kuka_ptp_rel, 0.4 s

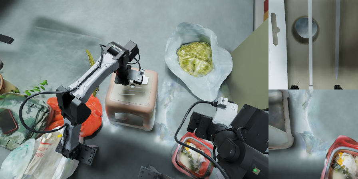R joints -14 77 100 -84 -6 -13, 277 -273 711, 48 0 -88, 1 -100 0, 94. L joints -18 127 125 -87 5 63, 406 86 541, 0 -8 -100, -99 -15 2, 28. Camera 127 -57 1199, 36 12 -93, 32 -95 0

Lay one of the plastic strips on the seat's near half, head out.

L: PTP_REL {A1 0.16, A2 -0.97, A3 -2.95, A4 2.24, A5 -0.12, A6 -0.06}
L: GRIP(26.9)
